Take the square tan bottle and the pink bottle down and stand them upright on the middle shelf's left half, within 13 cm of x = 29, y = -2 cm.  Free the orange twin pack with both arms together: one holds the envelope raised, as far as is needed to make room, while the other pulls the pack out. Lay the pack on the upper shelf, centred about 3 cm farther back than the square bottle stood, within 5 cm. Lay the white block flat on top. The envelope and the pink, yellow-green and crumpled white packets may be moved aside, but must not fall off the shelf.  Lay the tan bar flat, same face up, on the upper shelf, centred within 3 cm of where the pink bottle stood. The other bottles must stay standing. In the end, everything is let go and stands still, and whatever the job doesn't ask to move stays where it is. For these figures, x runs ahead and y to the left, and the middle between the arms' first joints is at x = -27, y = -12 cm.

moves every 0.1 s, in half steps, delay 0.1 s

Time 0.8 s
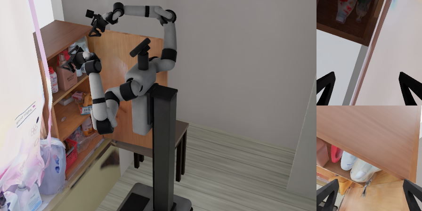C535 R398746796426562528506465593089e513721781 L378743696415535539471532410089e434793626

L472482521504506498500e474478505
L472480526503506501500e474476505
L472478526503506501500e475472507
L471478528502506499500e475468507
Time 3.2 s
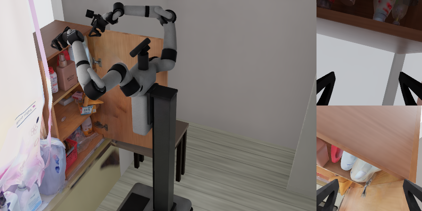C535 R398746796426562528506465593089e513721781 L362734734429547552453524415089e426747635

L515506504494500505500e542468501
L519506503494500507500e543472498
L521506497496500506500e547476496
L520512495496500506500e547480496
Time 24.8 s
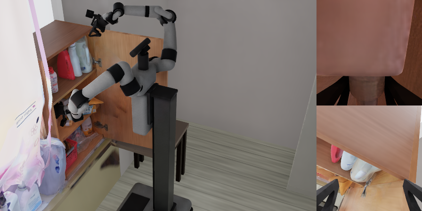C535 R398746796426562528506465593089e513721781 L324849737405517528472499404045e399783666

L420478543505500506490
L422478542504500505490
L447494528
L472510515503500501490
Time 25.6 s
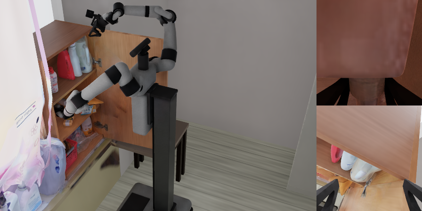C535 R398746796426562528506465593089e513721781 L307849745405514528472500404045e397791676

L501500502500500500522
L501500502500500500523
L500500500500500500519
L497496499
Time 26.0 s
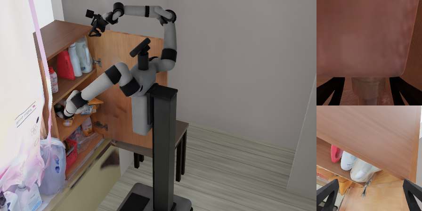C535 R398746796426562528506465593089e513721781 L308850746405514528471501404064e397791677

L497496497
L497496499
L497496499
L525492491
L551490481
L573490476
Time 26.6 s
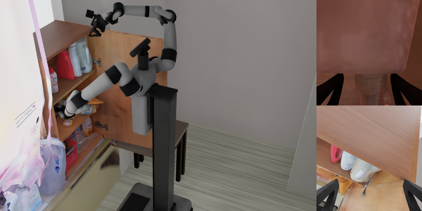C535 R398746796426562528506465593089e513721781 L314849746406515530470501405066e397789674

L569486462497496499500
L588482462496496495500
L608478467498498495500
L618480464499498492505
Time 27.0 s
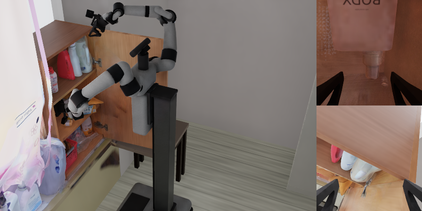C535 R398746796426562528506465593089e513721781 L330848742406518529471500404066e399782667

L615482459499496492505
L608472462497494493506
L602466469497496493500
L581444481499496494500
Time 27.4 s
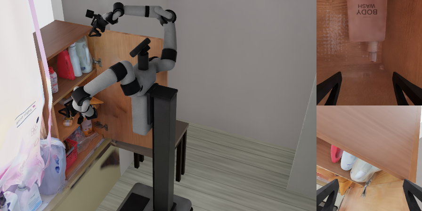C535 R398746796426562528506465593089e513721781 L354845736407525528471500404072e403773660

L565430484498494495500
L539402493498492496500
L524388500497492497500
L507376501497492497500
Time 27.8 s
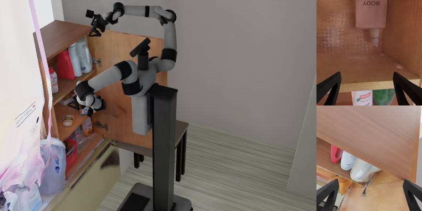C535 R398746796426562528506465593089e513721781 L368830735408530526474501404073e410761654

L503366507499492498500e568432456
L500360511500492500500e570436462
L506368508498492496500
L495390509498494496500
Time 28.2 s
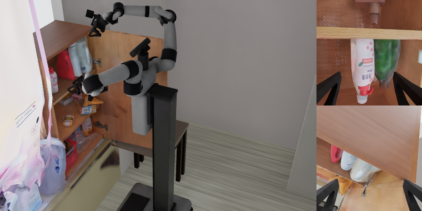C535 R398746796426562528506465593089e513721781 L369805737408533520479500402073e421748648

L486406513
L465460509e511472515
L447490509e493480527
L436504514
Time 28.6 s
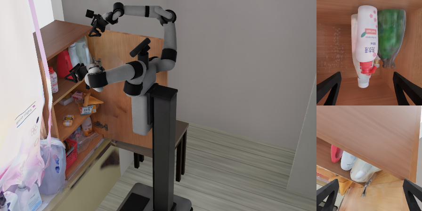C535 R398746796426562528506465593089e513721781 L365790740408534518481500402073e427742647

L440512523
L463512515
L489512505
L503506503
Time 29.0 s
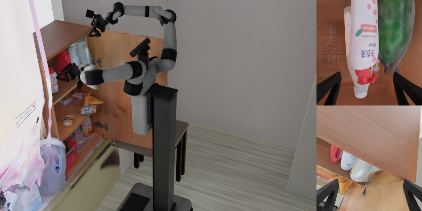C535 R398746796426562528506465593089e513721781 L354791742407532517482500402073e423741651

L503506503
L503504503
L503504503
L503504501
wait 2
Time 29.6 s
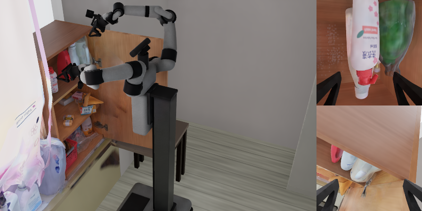C535 R398746796426562528506465593089e513721781 L355791742407533518481500402073e422742651

hold
L484508503
L466514507
L452516511
L451514509
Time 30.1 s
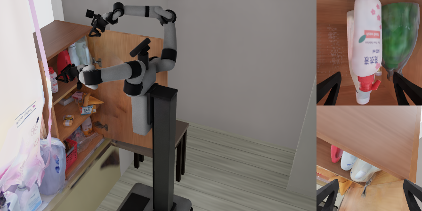C535 R398746796426562528506465593089e513721781 L351793743408534518480500402073e420742653

L461514511
L468512506
L469510505
L469508505
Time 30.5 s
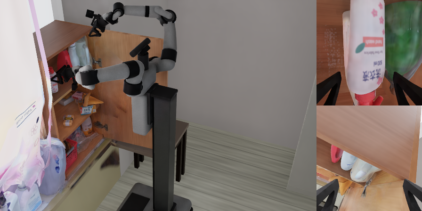C535 R398746796426562528506465593089e513721781 L344796745408534518481501402073e416745656

L482504504498498501460
L493502503498498501460
L496496502500500500473
L497496499500500500488
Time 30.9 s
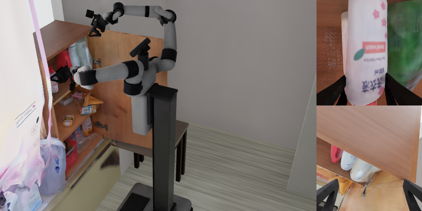C535 R398746796426562528506465593089e513721781 L342797746408534519481501402045e414746657

L496496495498498501488
L496496495498498501489
L497496497
L497498497
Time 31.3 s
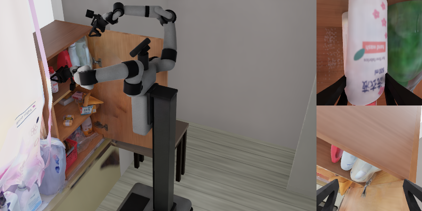C535 R398746796426562528506465593089e513721781 L342797746408534519480500402045e414746657

L497498497
L497498497
hold
hold
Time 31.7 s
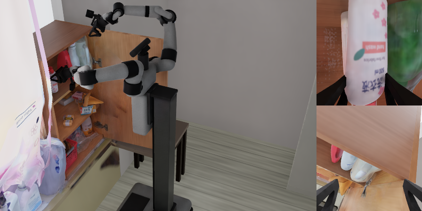C535 R398746796426562528506465593089e513721781 L341797746408534518481500402045e415745657

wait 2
L509486500
L515474500
L554476489
L589478477
L604486468
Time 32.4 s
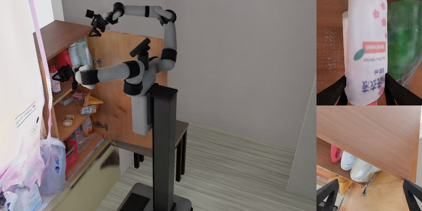C535 R398746796426562528506465593089e513721781 L348795744408536517481499402045e418744655

L598486464
L579498466504500505490
L566518472504500505490
L536568473e495504509
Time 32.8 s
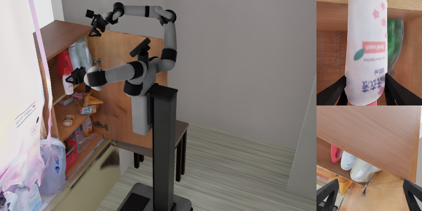C535 R398746796426562528506465593089e513721781 L369798738408536518480499402045e425742649

L511600475e462518528
L497618484502502499490
L500626491
L502636486
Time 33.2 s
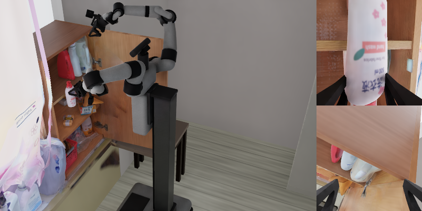C535 R398746796426562528506465593089e513721781 L368816732408535517482500402045e419747652

L504642485
L503638488500504496490e448612511
L503636488501504493490e462620498
L484618490
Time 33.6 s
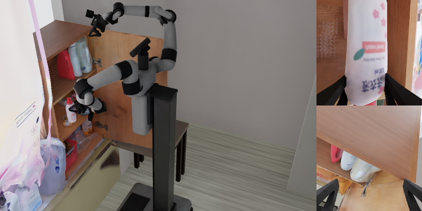C535 R398746796426562528506465593089e513721781 L367846729408536518481500402045e406766659

L467602491
L436554523505500502490
L419530534505500502490
L404516539e487534519
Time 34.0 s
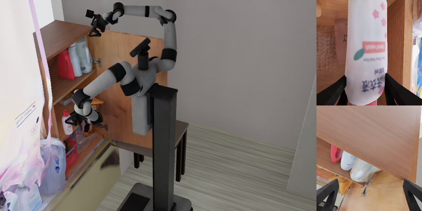C535 R398746796426562528506465593089e513721781 L354860728408537515484500401045e402780661

L397514535503500503490e488534521
L397514535
L402520536501500502490
L426518536
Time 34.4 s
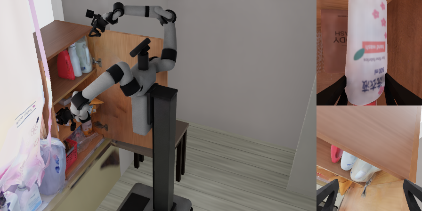C535 R398746796426562528506465593089e513721781 L334862732407535513486500401045e400785665

L450522531
L475528522
L486530522
L497520512
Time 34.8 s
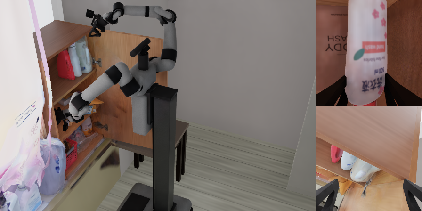C535 R398746796426562528506465593089e513721781 L323866736407533513486500401045e398790671

L503506512
L507502510
L507502510
L507502510
L507502510
L504500509
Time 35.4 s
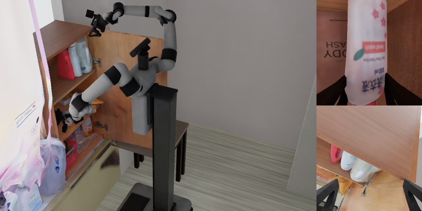C535 R398746796426562528506465593089e513721781 L322868736407534513486500401045e398792672

L502500505
hold
hold
hold
L500500500500500500526
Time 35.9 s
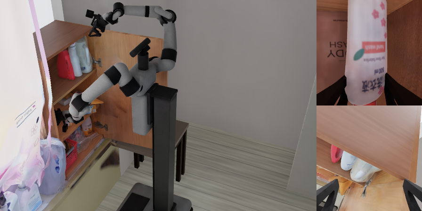C535 R398746796426562528506465593089e513721781 L323868737407534514485500401045e398792672

L500500500500500500526
L500500500500500500520
hold
hold
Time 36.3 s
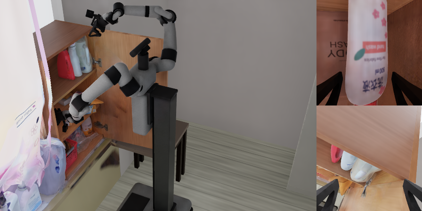C535 R398746796426562528506465593089e513721781 L323868737407534514485500401069e398792672

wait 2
L528490494
L555480490
L568480491498510495500
L551478486494516492500
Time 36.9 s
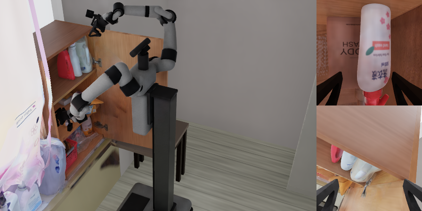C535 R398746796426562528506465593089e513721781 L332868738408536517482501402069e399789670

L543486494489534485509
L549498506485550476509
L547504507483554472511
L541502508483554472506
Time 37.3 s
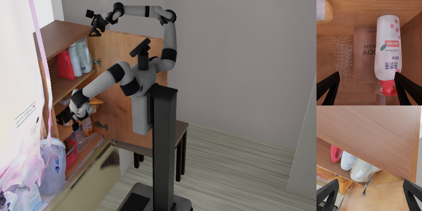C535 R398746796426562528506465593089e513721781 L344866741425552541451498413080e400779664

L537512518480556476507
L532522523479558479500
L518534531478562486500
L518536549479566488500
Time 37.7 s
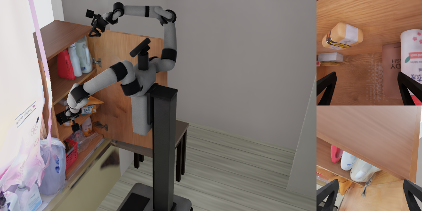C535 R398746796426562528506465593089e513721781 L351871744452567557423499436086e400773665

L514540560480566489500
L515544561480568489500
L512530541488540492500
L511516519496512495500
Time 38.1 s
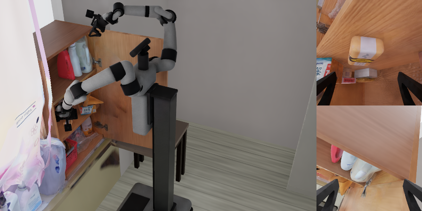C535 R398746796426562528506465593089e513721781 L353877754484577561403498476086e397778678

L508506503
L500504496
L498502495
L498502495
L498502496
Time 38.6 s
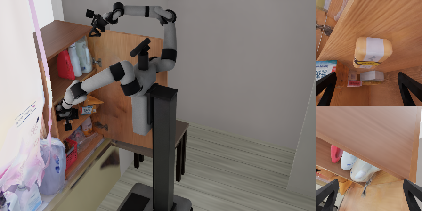C535 R398746796426562528506465593089e513721781 L354879756487578561402499480086e396779681

hold
L498500496
hold
hold
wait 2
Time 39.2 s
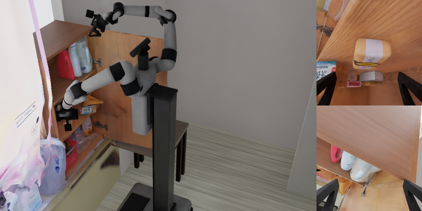C535 R398746796426562528506465593089e513721781 L354879756487578561402500479086e396780682

L496506511
L492514521
L491522528
L500524535
L504528529
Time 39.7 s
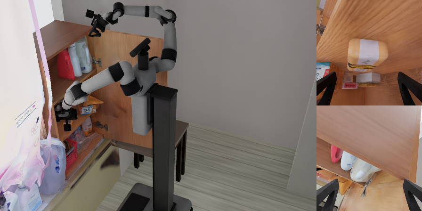C535 R398746796426562528506465593089e513721781 L351881758485578561403500477086e396782684

L505534520
L502538514
L503536516
L505520515500502500460
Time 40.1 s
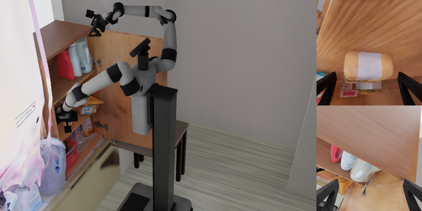C535 R398746796426562528506465593089e513721781 L351888761486579560403500477086e396788688

L508506512500502500460
L502498510501502502466
L501498508503502501485
L501498506503502501486
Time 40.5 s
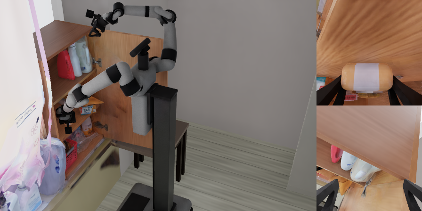C535 R398746796426562528506465593089e513721781 L351890762486579559403500477053e396790690

L501496506501502502486
L501498508
L500498504
L502500504
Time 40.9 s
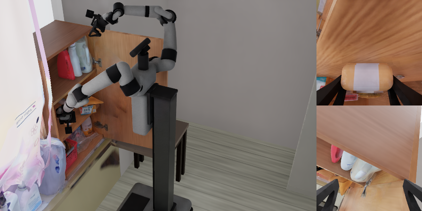C535 R398746796426562528506465593089e513721781 L352890762487579560403500478053e396790690

hold
hold
hold
L502480484
L503458468
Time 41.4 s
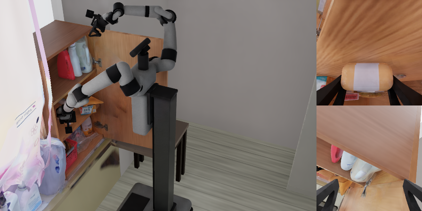C535 R398746796426562528506465593089e513721781 L352889763487579560402500478053e396789689

L530446449503484501490
L548446437504466505490
L584452429503458503490
L588452427503454503490
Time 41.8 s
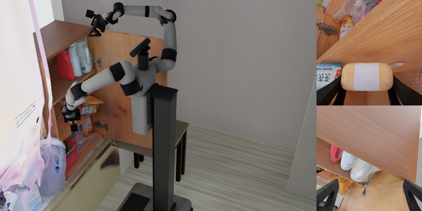C535 R398746796426562528506465593089e513721781 L362880755478577560406500467053e398778676

L577438432503454503490
L562428439503454503490
L539406451503458501490
L522390461501464502490
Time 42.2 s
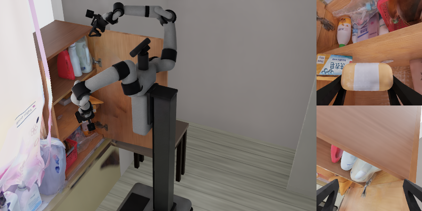C535 R398746796426562528506465593089e513721781 L380870743462576552420501440053e405765660

L497370469499466503490
L491362471497468499490
L488358473495470498490
L484350479496470502490
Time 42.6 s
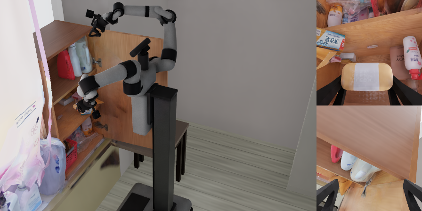C535 R398746796426562528506465593089e513721781 L382845738452577542436502424053e417751650

L487358477497472499490
L490364478497472499490
L472394486497478499490
L460420498498484501490
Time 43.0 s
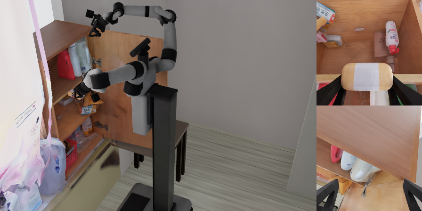C535 R398746796426562528506465593089e513721781 L380818735446578531451501413053e430742644

L432468509497490499490
L416498523
L408518535e433504557
L413530535e433512561
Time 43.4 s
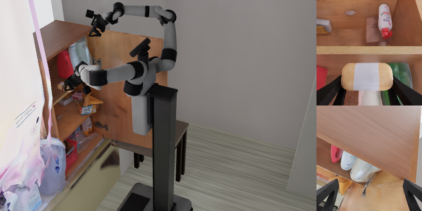C535 R398746796426562528506465593089e513721781 L364811737443578526458500409053e426740648

L433528532
L455530527
L479532516
L492532512
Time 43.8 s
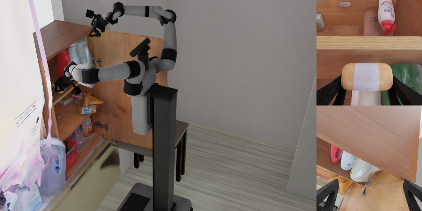C535 R398746796426562528506465593089e513721781 L351816742444578526458500409053e417742656

L497518503
L500508500
hold
hold
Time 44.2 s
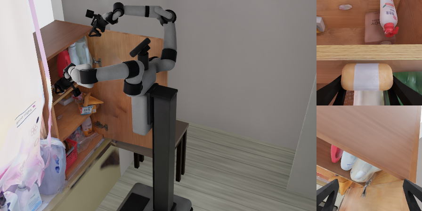C535 R398746796426562528506465593089e513721781 L350819743445579526457500410053e415744658

hold
R504532489523478479500 L503502501499498498520
R509564481545458458500 L502502499500498500520
R511584471552448446495 L516478493500500500517
R511582471552448446495 L532452483
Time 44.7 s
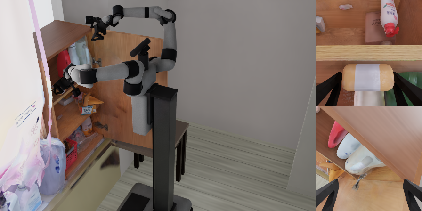C535 R399753795433569529482448583088e513721781 L351819743445579527457500410070e416743657

R507578473551446448493 L550452469502500504500
R506574473549442449500 L555466456501502508500
R503568481546436451492 L569504440503504512506
R498556481543430454494 L572518432508504518506
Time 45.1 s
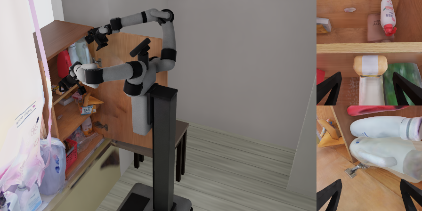C535 R400769790448580531434440544079e510720780 L361813738443577529454499411073e424740650

R496550486539426456491 L568540443504512523506
R496550486538424454495 L552548459498516529500
R495548489537426455492 L529574482488524536500
R493550494537426455495 L523596496479530540500
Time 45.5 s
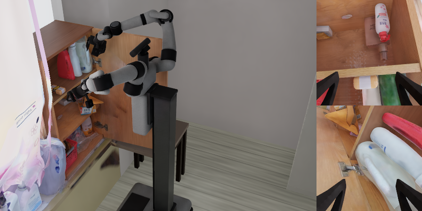C535 R399778785457586529410460485068e508720779 L372823728433565535446490417079e433743642

R494556496537426457491 L517610508471534542500
R494560496536426458495 L516612510469534543500
R493564494535426462500 L517598519463532545500
R489564494535424466500 L524590520458530543500e416564562
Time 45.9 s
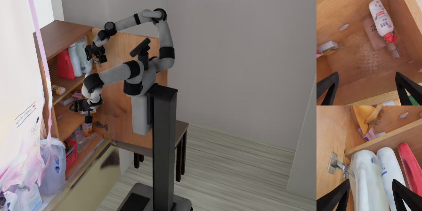C535 R398790784468589533430501428058e498720781 L375845728422548540439451438079e418751652

R488568488533420467500 L526574528454530545506e429566565
R488568488532420468500e432510511 L524574520452526544506
R487570486531422471500 L524568524451528546506
R490574487531424471500 L529568524451530546500
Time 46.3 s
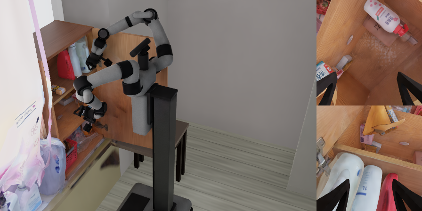C535 R396801783467587537475529408058e487720782 L378857732416536541449421466085e405762665

R490580483531428473500 L529570524451528546505
R490582474528430474500 L527568525453528546500
R491586471528432474500 L522542519472518526500
R490586474529434476500 L514516507490506507500
